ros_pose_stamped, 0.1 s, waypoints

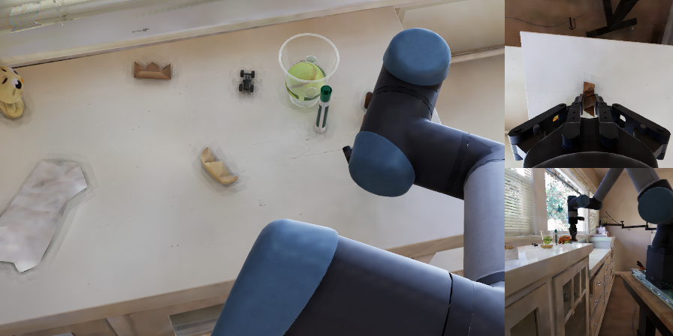R 479 -395 51, 0 0 -100, 26 97 0, 19. Camera 162 25 1004, 39 -24 -89, -52 -86 0
pose: {position: {x: 0.4786, y: -0.3950, z: 0.0508}, orientation: {x: -0.131, y: -0.991, z: -0.001, w: 0.002}}
gripper: {position: 0.0185}

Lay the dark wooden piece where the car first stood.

pose: {position: {x: 0.4783, y: -0.3948, z: 0.0377}, orientation: {x: -0.129, y: -0.992, z: 0.000, w: 0.002}}
gripper: {position: 0.0004}
